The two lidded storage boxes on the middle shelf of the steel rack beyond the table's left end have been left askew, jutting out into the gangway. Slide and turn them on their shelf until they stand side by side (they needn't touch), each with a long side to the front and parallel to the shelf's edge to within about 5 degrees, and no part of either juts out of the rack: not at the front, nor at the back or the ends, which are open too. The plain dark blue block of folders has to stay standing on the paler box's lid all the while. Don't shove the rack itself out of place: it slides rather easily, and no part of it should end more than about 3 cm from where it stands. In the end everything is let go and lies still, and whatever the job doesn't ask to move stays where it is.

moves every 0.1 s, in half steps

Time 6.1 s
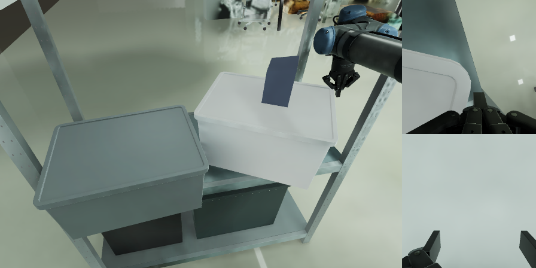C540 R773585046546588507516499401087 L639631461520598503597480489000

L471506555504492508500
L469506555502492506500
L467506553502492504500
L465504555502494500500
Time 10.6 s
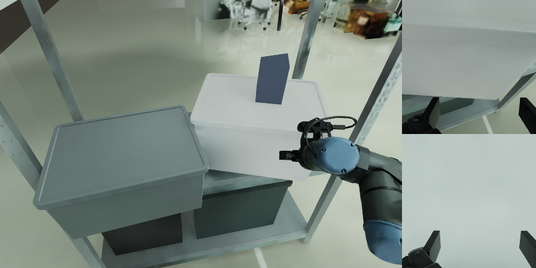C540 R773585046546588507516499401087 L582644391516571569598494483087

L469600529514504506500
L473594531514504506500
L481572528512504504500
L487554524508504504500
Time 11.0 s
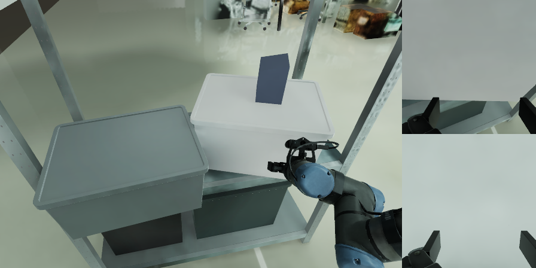C540 R773585046546588507516499401087 L577662396515565575598499481087

L494526514
L498512506
hold
hold
L504500516
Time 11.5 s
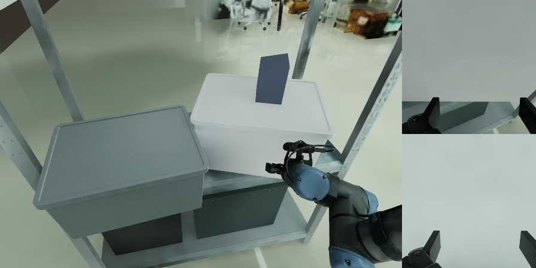C540 R773585046546588507516499401087 L576664398515564575598500480087

L507500530
L511500546
L509500548
L511500544
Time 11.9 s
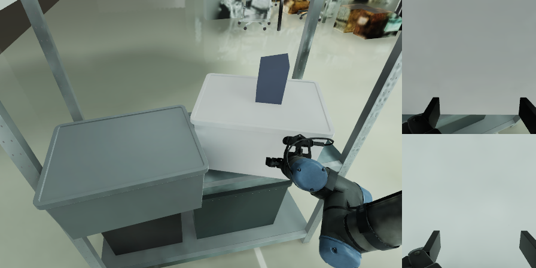C540 R773585046546588507516499401087 L578664405516564575598500480087

L509502536
L513502530500496500500
L517502528500492500500
L523500529500490500500
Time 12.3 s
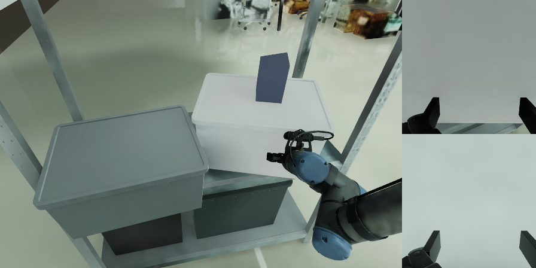C540 R773585046546588507516499401087 L580664411513564576598500483087

L527502531500490500500
L531502539500488500500
L531500545500486500500
L535500553500484498500
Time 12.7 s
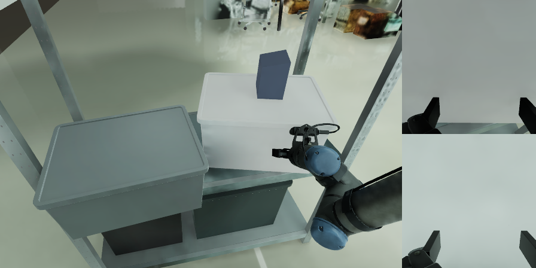C540 R773585046546588507516499401087 L585664418507564576600500491087

L535500557500482500500
L536500561500482500500
L534500561500480500500
L532500563500482500500
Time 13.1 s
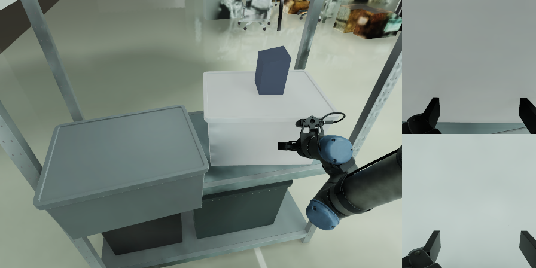C540 R773585046546588507516499401087 L590664427499564577600500501087

L532502563500480500500
L528500563500482500500
L528500563500482500500
L521500555500484500500
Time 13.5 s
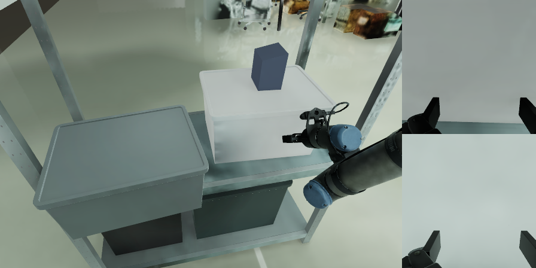C540 R773585046546588507516499401087 L596664439489564576599500514087

L519502548500486500500
L509502526500492500500
L504500512
hold
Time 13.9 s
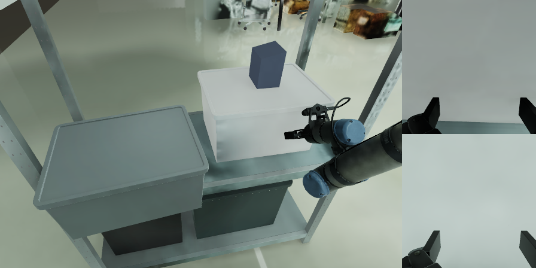C540 R773585046546588507516499401087 L598664444486564575598500519087

hold
L490502486
L479504473
L454508439
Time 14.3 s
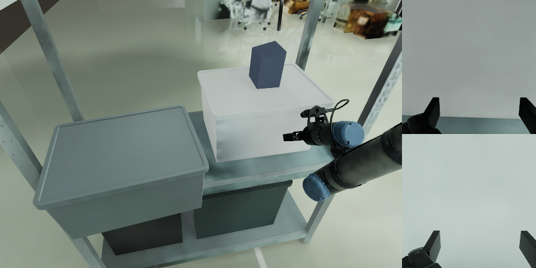C540 R773585046546588507516499401087 L596665442486565575598500519087

L440508420
L417512394
L409512384502498500500
L397512377
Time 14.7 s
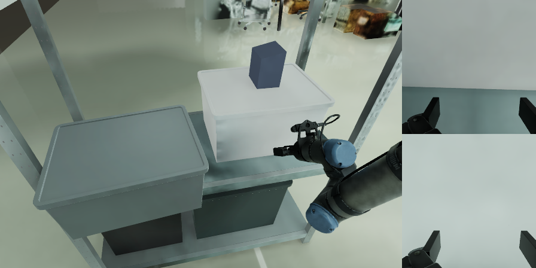C540 R773585046546588507516499401087 L581668422485564575598500519087

L395510377
L391510381500498500500
L391510381
L387510387
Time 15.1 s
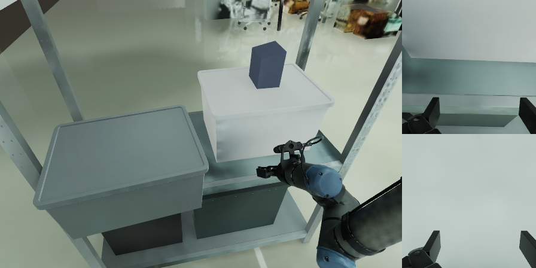C540 R773585046546588507516499401087 L561670400485564575598500520087

L383508387500498500500
L379508393
L377506395
L371504403500498502500
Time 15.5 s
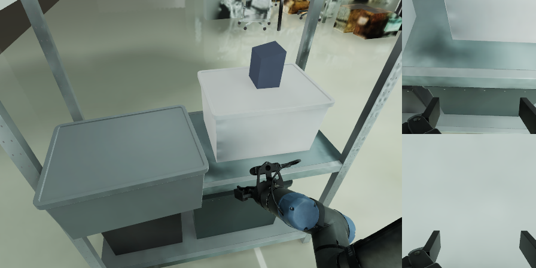C540 R773585046546588507516499401087 L542671383484564575598499521087

L368504405
L364502411
L362504415500498500500
L358502424
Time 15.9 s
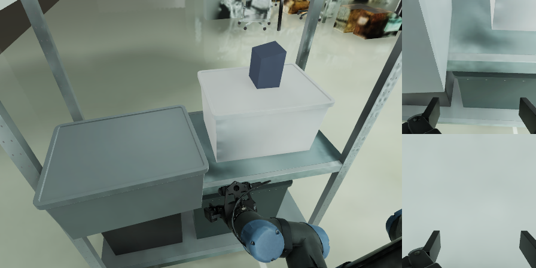C540 R773585046546588507516499401087 L518671367483564575598500522087

L354504430
L350502438502498500500
L349504444
L347502454
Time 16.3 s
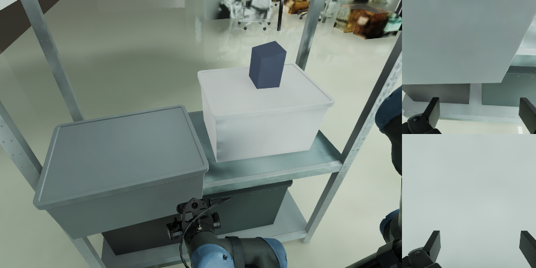C540 R773585046546588507516499401087 L491672355482564575597500524087

L345502460500498498500
L343502470
L341502476
L356504486
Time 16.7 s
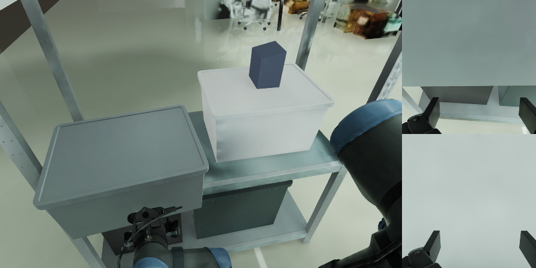C540 R773585046546588507516499401087 L459672349481564575597500524087

L372504491500498500500
L408504496
L434504500
L470504501
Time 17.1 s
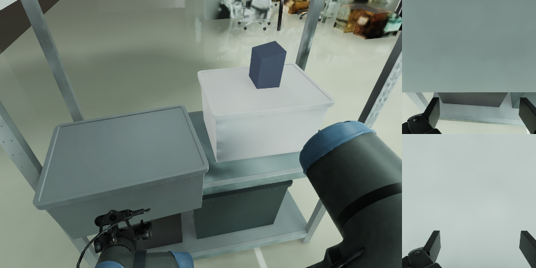C540 R773585046546588507516499401087 L443672348481564574597500525087

L488504502
hold
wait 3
L496502516
L491502532
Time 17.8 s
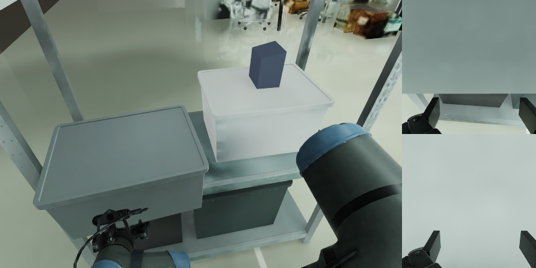C540 R773585046546588507516499401087 L442672350481564574597500525087

L485500548
L485500552
L487498548
L489500540
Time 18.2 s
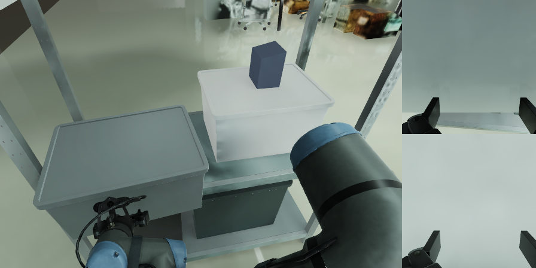C540 R773585046546588507516499401087 L440672358481564574597500525087

L491498536
L495500538
L495498548
L495500558500504500500
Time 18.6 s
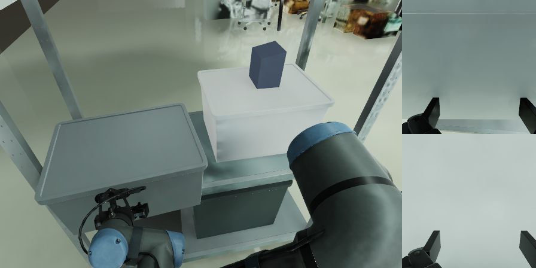C540 R773585046546588507516499401087 L439672364481564574597500525087

L494498568
L496500572
L498500576500502500500
L496500576
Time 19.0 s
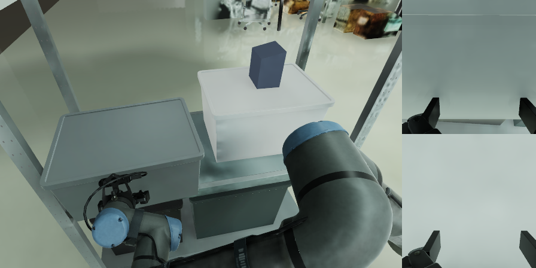C540 R773585046546588507516499401087 L438672378482564575597499524087

L496498576500504502500
L496498576
L498498576500504500500
L498500576
